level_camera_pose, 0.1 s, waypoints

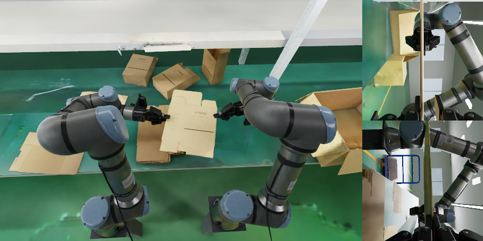R 185 833 570, -94 0 -35, 0 -100 0, 5. L -58 832 555, 99 0 -16, 0 -100 0, 22. Camera 1076, 1 84 55, 100 -1 0
R546708393406500465500400500005 L485708389599500484500400500022

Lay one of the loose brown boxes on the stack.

R546708393406500465500400500000 L487708388599501484501400499000
